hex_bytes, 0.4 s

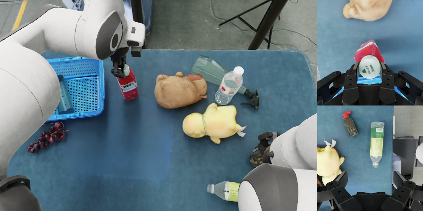R 231 566 68, -1 100 -2, -8 -2 -100, 85. L -138 651 415, -1 100 -3, -6 -3 -100, 36. Camera 860, -2 92 39, 100 2 0

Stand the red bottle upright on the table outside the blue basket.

8008008008008008000058067FD8E2800800800FFD
